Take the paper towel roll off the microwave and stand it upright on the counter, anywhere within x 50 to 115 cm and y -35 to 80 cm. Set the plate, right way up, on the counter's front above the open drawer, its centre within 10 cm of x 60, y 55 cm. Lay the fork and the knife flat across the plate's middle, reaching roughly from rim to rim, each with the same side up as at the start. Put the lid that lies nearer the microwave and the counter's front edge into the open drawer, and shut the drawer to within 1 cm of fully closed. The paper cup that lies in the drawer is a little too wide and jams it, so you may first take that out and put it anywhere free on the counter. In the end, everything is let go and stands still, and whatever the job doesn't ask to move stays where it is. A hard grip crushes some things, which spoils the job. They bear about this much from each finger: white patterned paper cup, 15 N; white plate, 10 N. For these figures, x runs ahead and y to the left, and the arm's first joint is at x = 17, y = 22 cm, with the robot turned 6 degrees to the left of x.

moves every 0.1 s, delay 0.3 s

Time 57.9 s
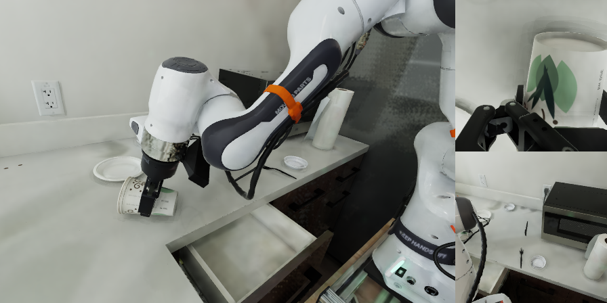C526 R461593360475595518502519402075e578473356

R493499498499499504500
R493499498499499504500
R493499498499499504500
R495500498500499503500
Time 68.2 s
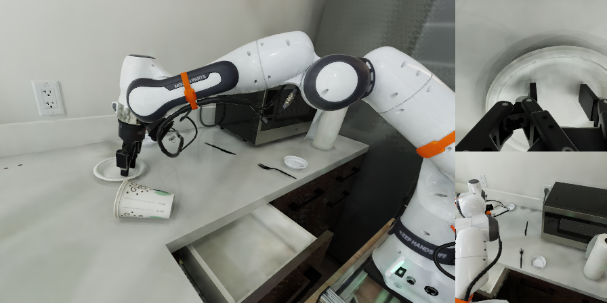C526 R430599404483599500498500400050e555513376

R555498491499501496500
R557498490499500496500
R552498490499500497500
R554498490
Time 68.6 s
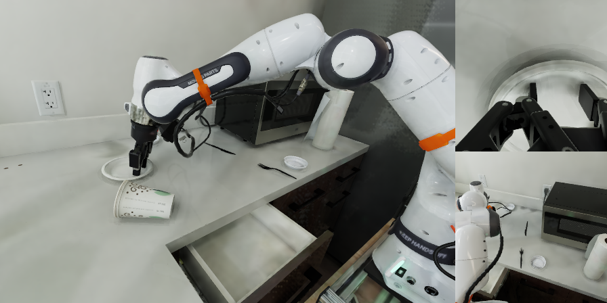C526 R440599406484599501497501400050e561500378

R556498489499500498500
R552498489
R554498488499499497500
R555498488499499497500
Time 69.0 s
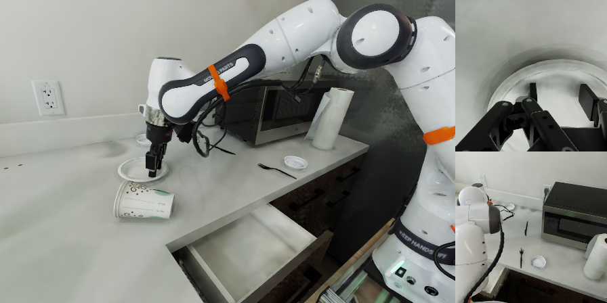C526 R452599406487599501497501400050e567490377

R549498488
R551498489498499498500
R553498489498498498500
R548498490
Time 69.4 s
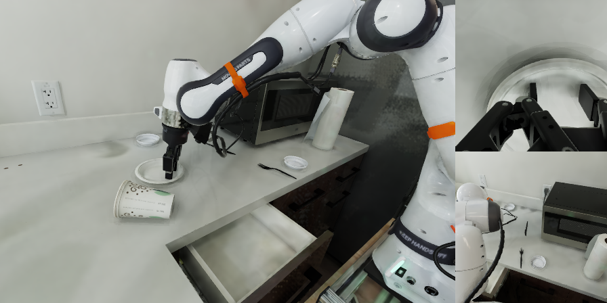C526 R465599406491600501496501400050e574482377

R550497490499497499500
R552497490499497499500
R547497489500497499500
R548497489500497499500
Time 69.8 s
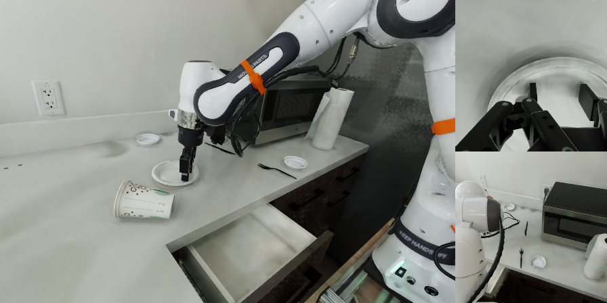C526 R476599405494600500495500400050e579476375

R547497490500497499500
R544497490499497499500
R533497492
R528497492
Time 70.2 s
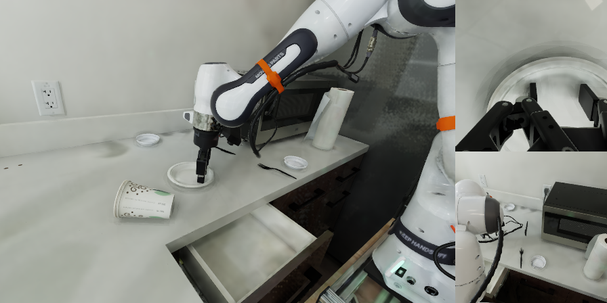C526 R491599404497600500495500400050e587470373

R523497492500497501500
R521497492
R519497493
R517497494500497501500
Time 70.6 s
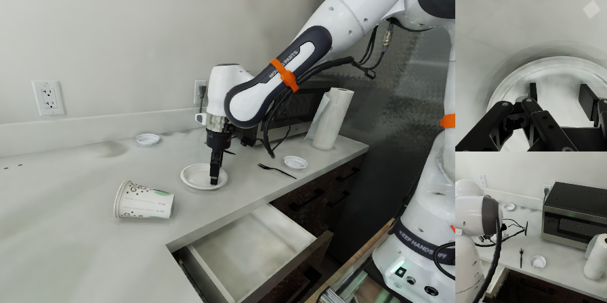C526 R500599404499600500495500400050e591467371

R515497494
R513497494
R512497494500497501500
R512497495
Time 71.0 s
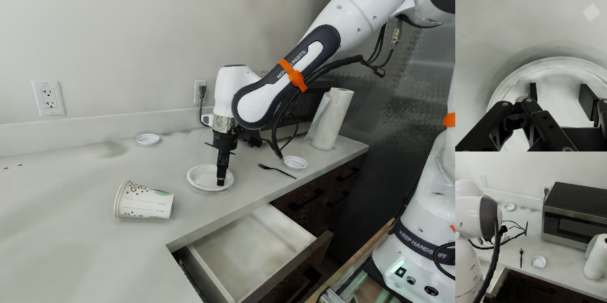C526 R505599403500600500495500400050e594465370

R509497495
R506497496
R503498496
R502497496500497502500
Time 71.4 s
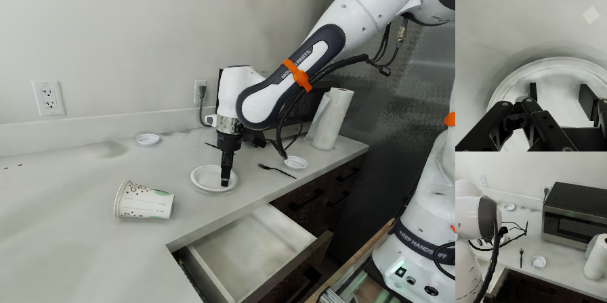C526 R508599403501600500495500400050e596464369

R501497496500497502500
R501497496500497502500
R501497496
R500497497
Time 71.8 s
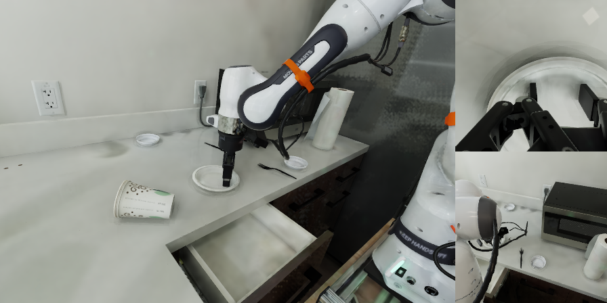C526 R509599403501600500495500400050e597464369

R499498498
R498498500
R498498501
R498499501
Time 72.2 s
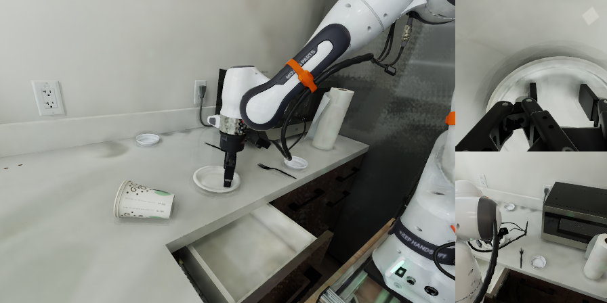C526 R510599402500600500497500400050e598463368

hold
hold
hold
R497489501
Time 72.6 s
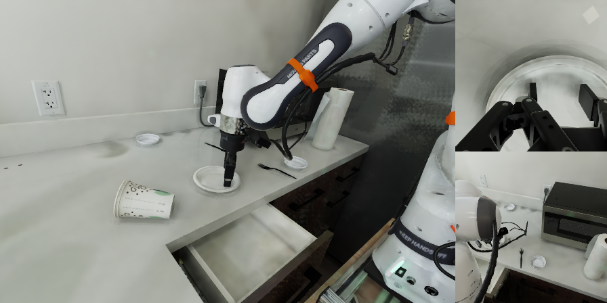C526 R510599402500600500498500400050e598463368

R495478501
R507472508500504499500
R521470515499508498500
R529474518499509498500
R539480521499511498500
R545485522499511497500
R549487521499512497500
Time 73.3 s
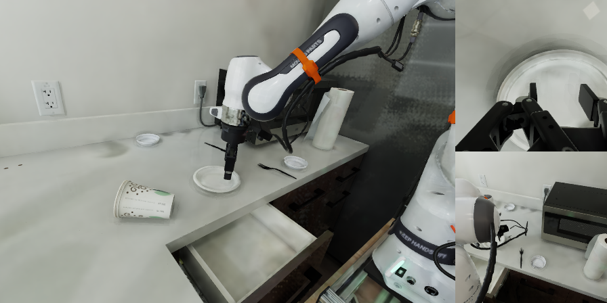C526 R510592404498600500493500400050e602461366

R550487521499512497500
R550486521499512498500
R549485520499513498500
R549485520499513498500
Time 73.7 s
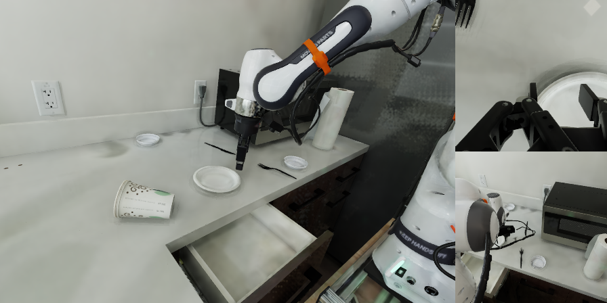C526 R519588411498600500483500401050e608459364

R549485520499513498500
R546486518499512498500
R535489512499509498500
R530490508499508498500
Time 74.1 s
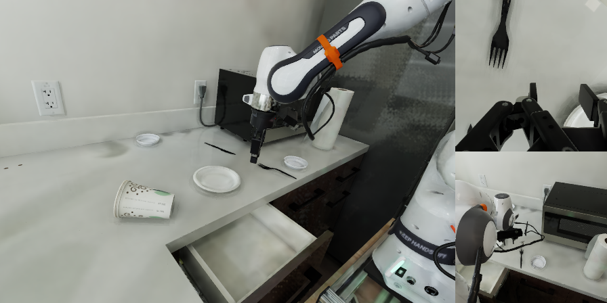C526 R534584420498600500470500405050e615457360

R526492506499507498500
R524493506499507498500
R522494506498507498500
R520494505498506498500
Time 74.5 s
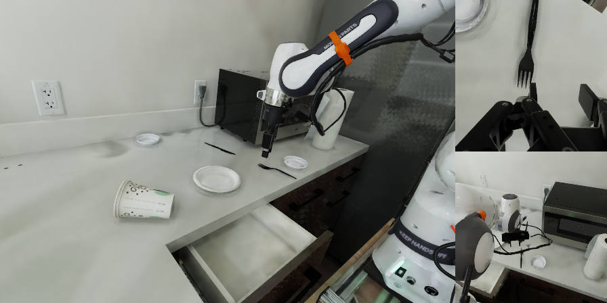C526 R543581425498600501461500408050e620456357

R517495504498506498500
R515495503499505498500
R514495502499505498500
R514495501499505498500
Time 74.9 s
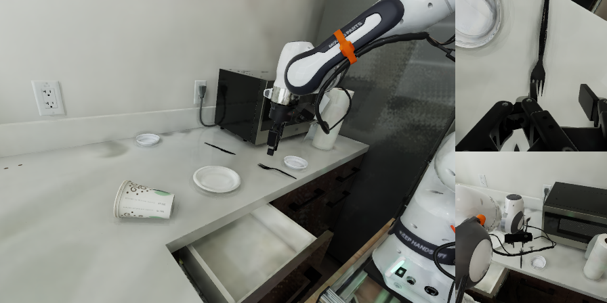C526 R548580428498600501457500410050e623455356

R514496501499505498500
R512496500499504498500
R509497499498503498500
R507498498498503498500
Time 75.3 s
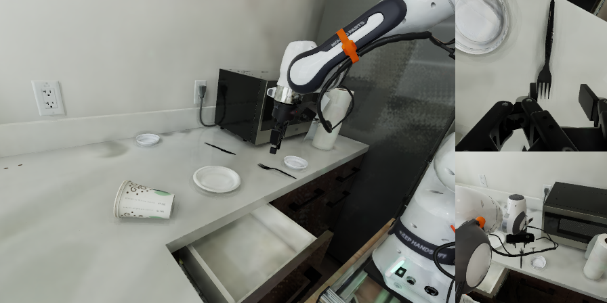C526 R551579429498600501455500411050e624455355

R506498498498502498500
R505498498499502498500
R505498498499502498500
R504498498499502498500
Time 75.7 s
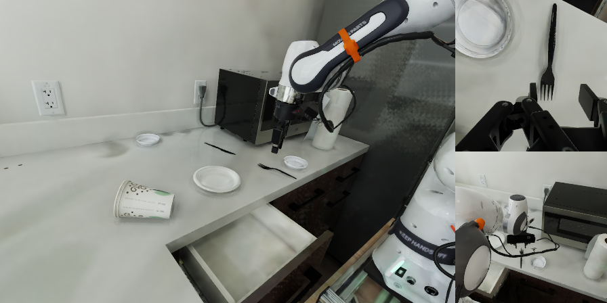C526 R552579430498600501454500411050e625455354

R503498499
hold
hold
hold
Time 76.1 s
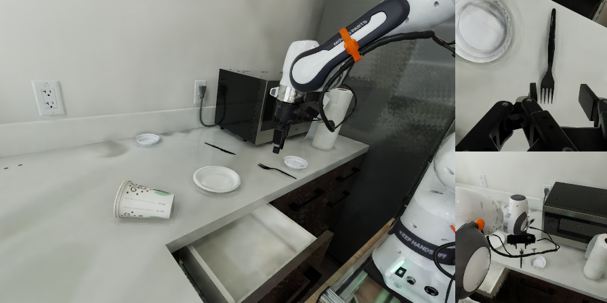C526 R553579429499600500453499412050e625455354

hold
hold
hold
hold
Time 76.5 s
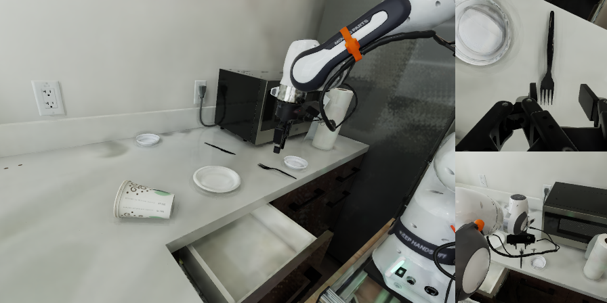C526 R554578429499600499452499412050e625455354

hold
hold
hold
hold
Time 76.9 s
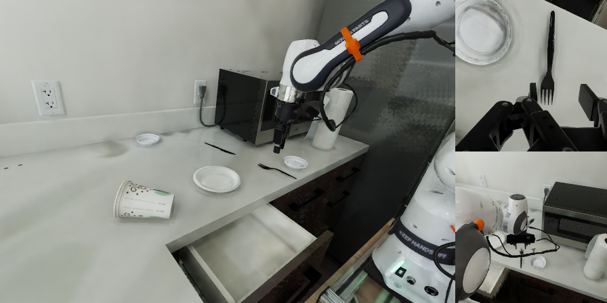C526 R554578429500600500452500412050e625455354

hold
R505515497500500500482
R511528493500500500482
R515538491500500500486
R512534493
R510533495
R507529496
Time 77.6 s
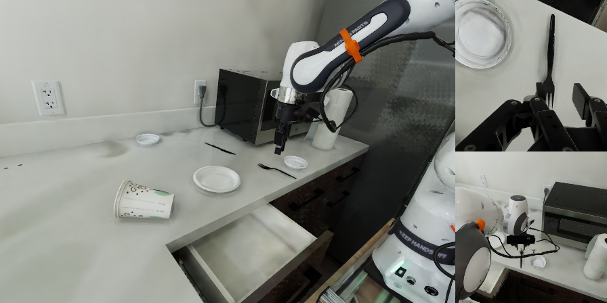C526 R555581428501600499452499412034e625455355

R506527497
R505525497
R505522498
R504517499
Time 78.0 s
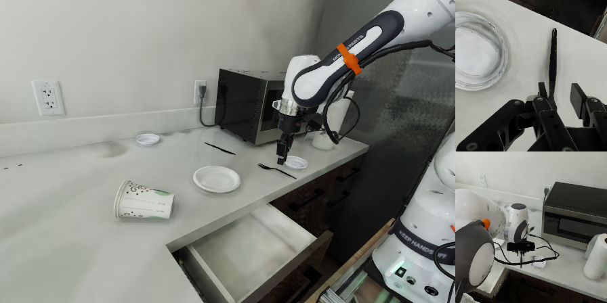C526 R558589426502600498451499413032e623455357

R502515500
R501514501
R500514501
R501515501
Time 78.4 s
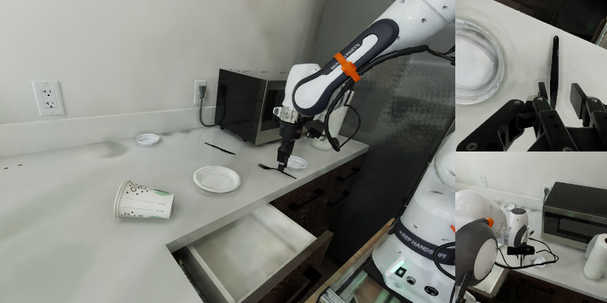C526 R560594425502600498451499413032e621456359

R501515501
R501512501
R501510501
R500507501
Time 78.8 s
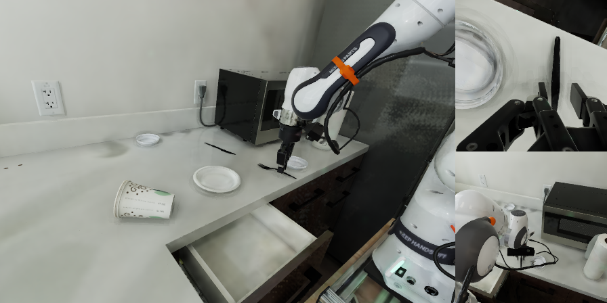C526 R560596425502600498451499413032e620456360

R500506501
R501505501
R501505501
R501505501
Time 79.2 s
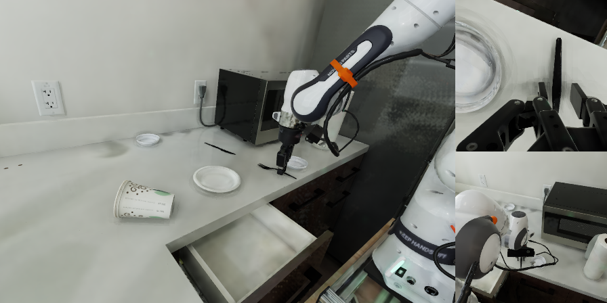C526 R560598425502600498451499413032e619456361

R501504500
hold
hold
hold
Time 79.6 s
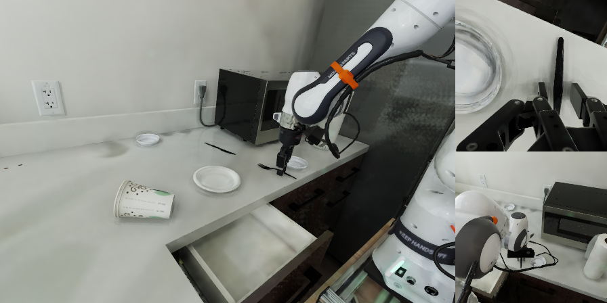C526 R560599425500600500451500413032e619456361

hold
R501500499499501500468
R501500499499501500468
R501501499499501500472
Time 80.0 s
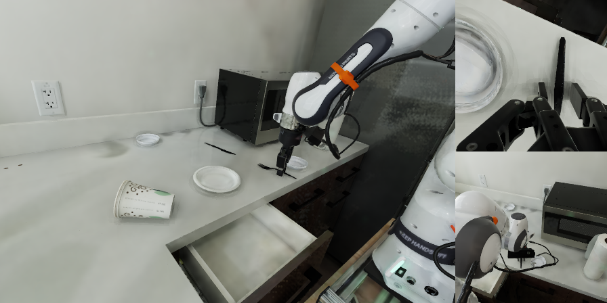C526 R560599425500600500452500412032e619456361

R500501498499501500482
R499501497499500500491
R499501497499500500491
R499501497499500500491
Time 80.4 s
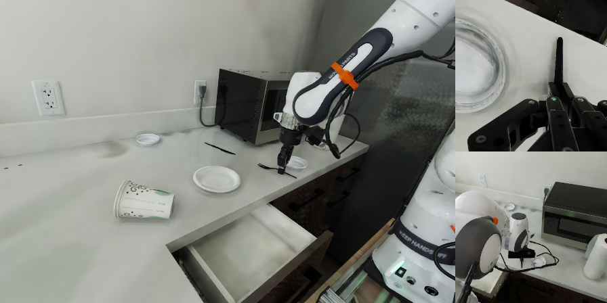C526 R560599426500600500452500412010e619456361

R499501497
R499501497
R499501497
R499501497
R499486497
R499471497
R499456497
R499443498
R499450499
R500463498
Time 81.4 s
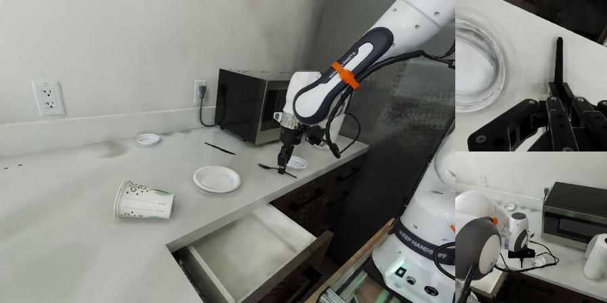C526 R560598426500600500452500412010e620456360

R501478498
R502487497
R502491498
R502492498
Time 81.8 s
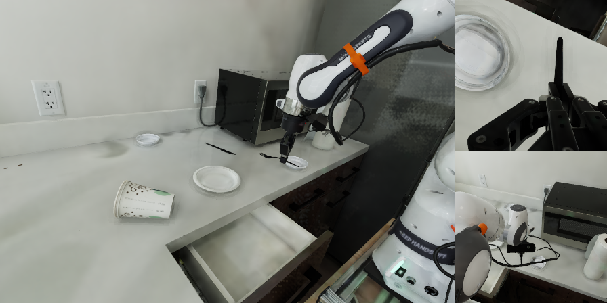C526 R559587426499600501452500412010e626455354

R501491499
R500492500
R499494501
R499497501
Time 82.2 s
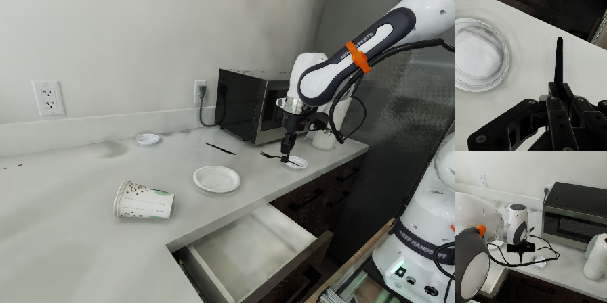C526 R560586425499600500452499412010e627455353

hold
hold
hold
hold
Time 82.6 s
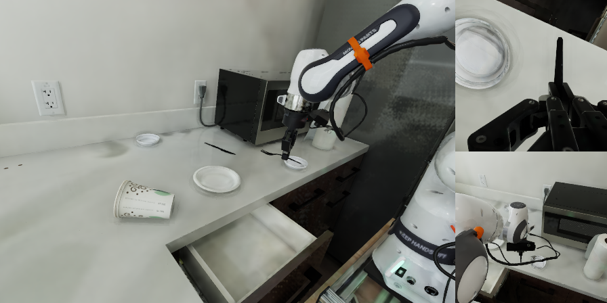C526 R560584425499600500452499412010e628455352

hold
hold
hold
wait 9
R486501494
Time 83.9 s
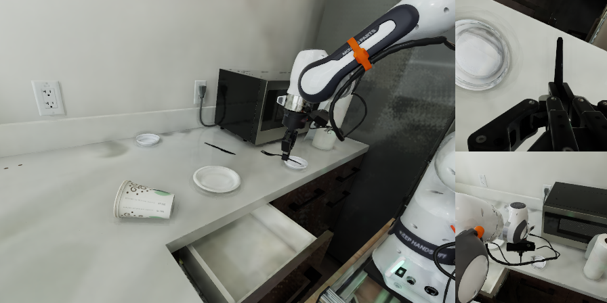C526 R560584425500600499452499412010e628455353

R472502487500501500491
R461503482
R454504479500502499491
R452505478
R452506479
R453506480499502500491
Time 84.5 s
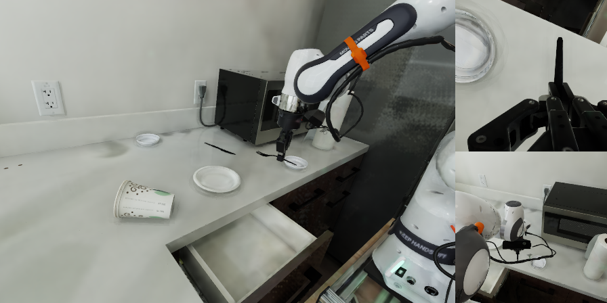C526 R555584422500600499451499413010e626455353

R453506480
R453506480499502500491
R453506479
R453506479499502500491
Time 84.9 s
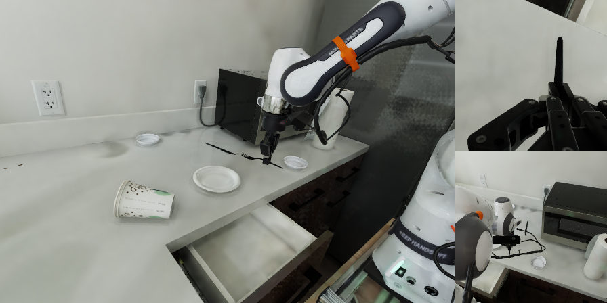C526 R540585415501600500450500413010e620456357

R453506480499502499491
R453506480
R454506480499502499491
R456505481
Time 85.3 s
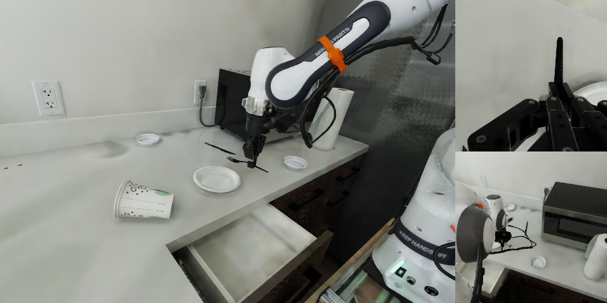C526 R528586409501600499449500414010e614457359

R469504488
R474506491500501497491
R479507493
R480508493
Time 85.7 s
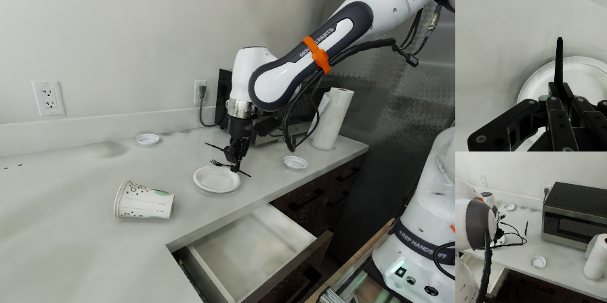C526 R514588402500600498447499415010e606459362

R482508493
R485507494
R490504497
R494504499
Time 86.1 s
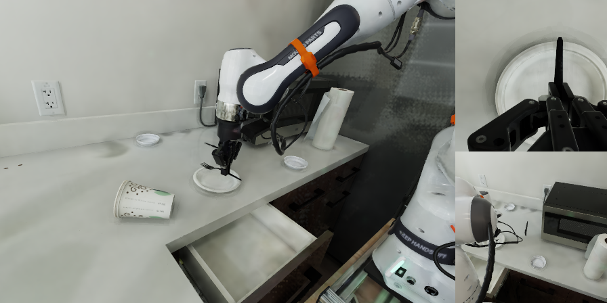C526 R506590399501600498446499416010e600461365

R497505500
R499507500
R499509500
R499509500
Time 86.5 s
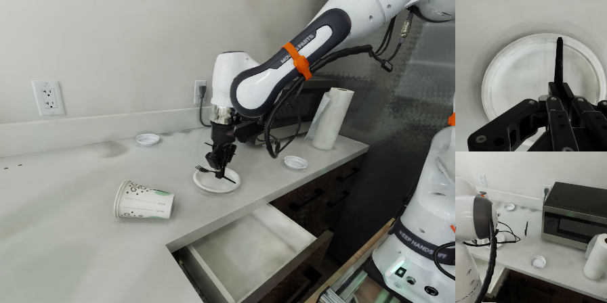C526 R503592397501600498446499416010e597463366

R498508500
R497505501
R496502501
R496501501
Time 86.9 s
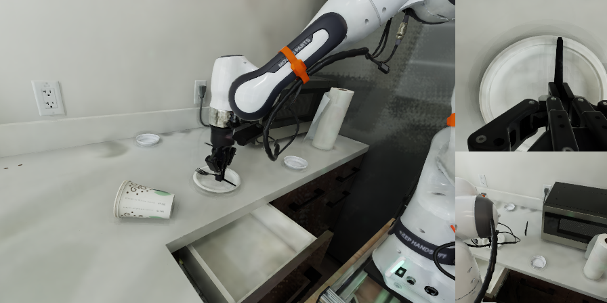C526 R503594397503600497446499416010e596464367

R497501501
R497501501
R497500501
hold
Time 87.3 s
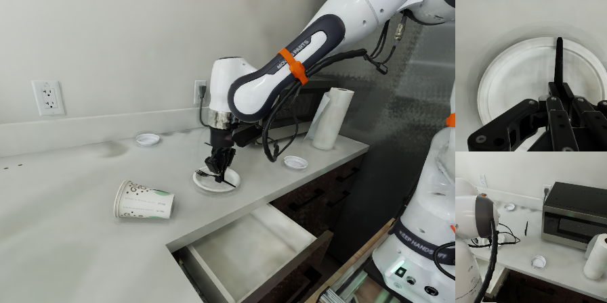C526 R503595397503600497445499416010e595464367

hold
hold
hold
hold
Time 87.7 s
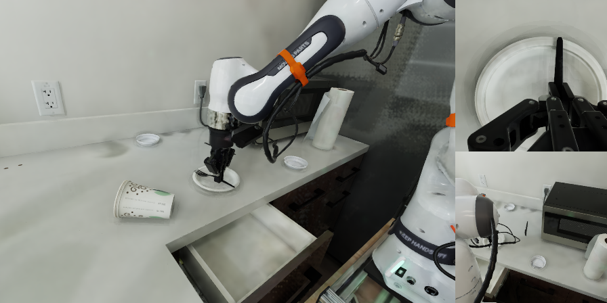C526 R502595397503600498446500416010e595464367

hold
R501500501500501500514
R501500501500501500512
R501500500500500500511
hold
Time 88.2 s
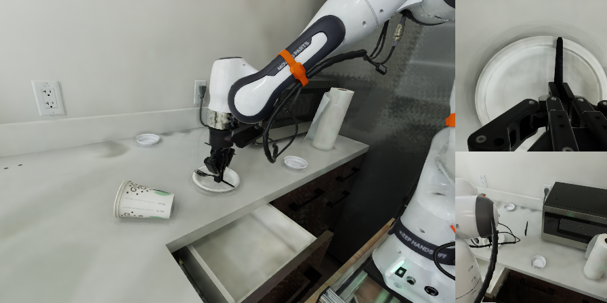C526 R502595397503600498446500416010e595464367

hold
hold
hold
hold
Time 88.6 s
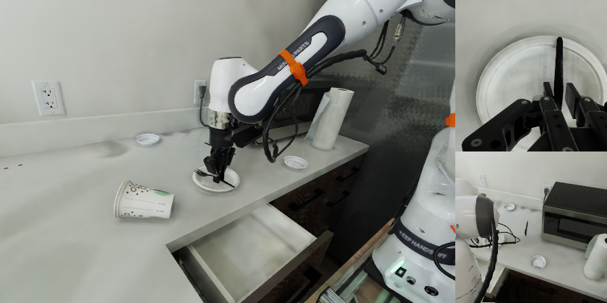C526 R502595397503600498446500416021e595464367

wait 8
R501487501
R500475503
R500471517500500500529
R500471531500500500529
R502475542499500499526
R503483534499499499517
R502487535498499498508
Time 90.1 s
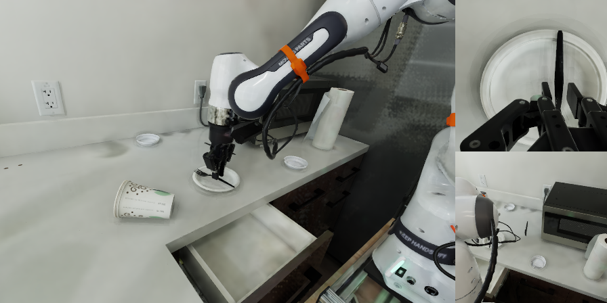C526 R501593398501600499445500416024e596464367

R500490536498499498500
R498492541498499498500
R497494536498499498500
R496495538497499498500
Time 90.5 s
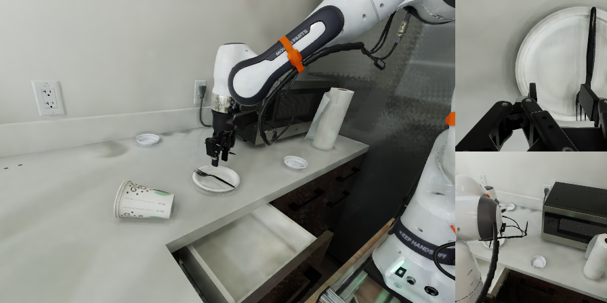C526 R502587411500600501444501417051e597463369

R495495540497498498500
R494494544497498499500
R494495537497498499500
R494495538497499499500
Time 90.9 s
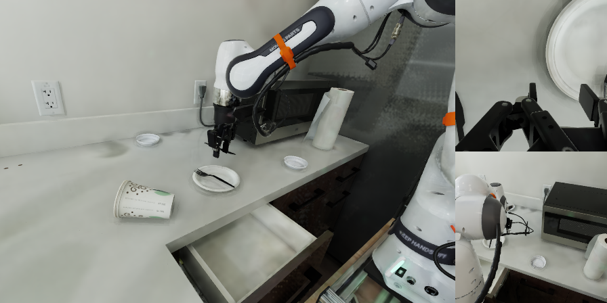C526 R502585422500600501443501418051e596465372

R494495538497499499500
R493494542497499499500
R493494535497498499500
R493495537497498499500
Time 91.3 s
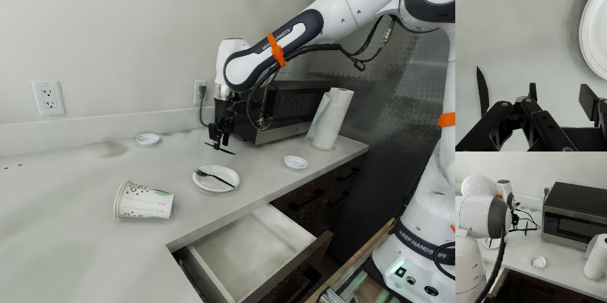C526 R502583436500600502443501418051e594468377

R492495539497498499500
R492494542497499499500
R493495536497499499500
R493495533497499499500
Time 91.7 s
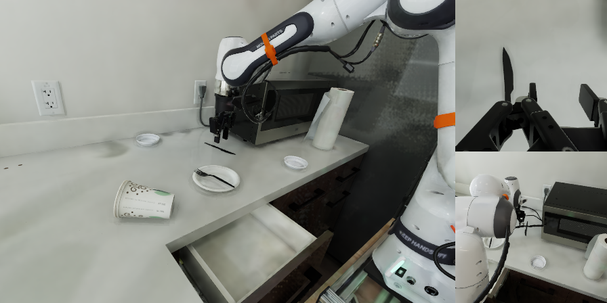C526 R502582448499600502443501418051e592471382

R492496527497498499500
R492496524497498499500
R492496520497498500500
R493497517497498500500
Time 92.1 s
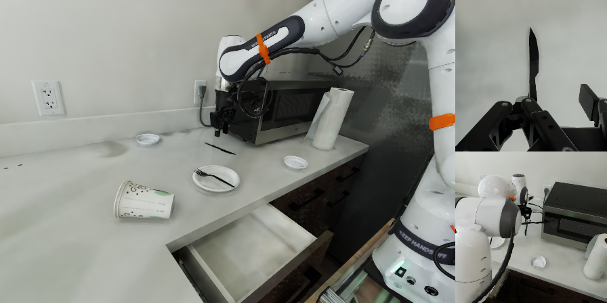C526 R502581459500600502442502418051e590475387

R494497513496498500500
R495497510496498499500
R494497508496498499500
R494497507497498500500
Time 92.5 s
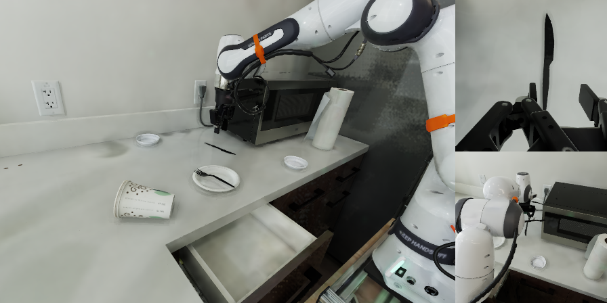C526 R501580466499600503442502418051e588478390

R494497507497498500500
R495497505497498500500
R496497502497498500500
R496498500496498500500
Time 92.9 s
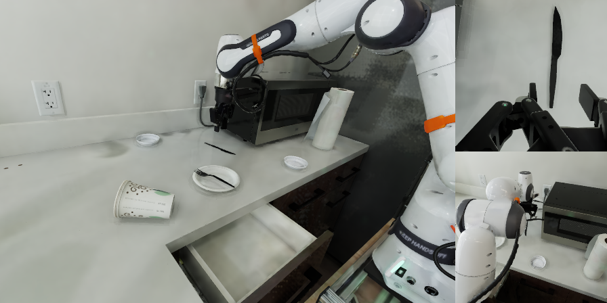C526 R501580469500600503442502418051e587480392

R496498498496498499500
R496498497496498499500
R496498496497498500500
R495498497
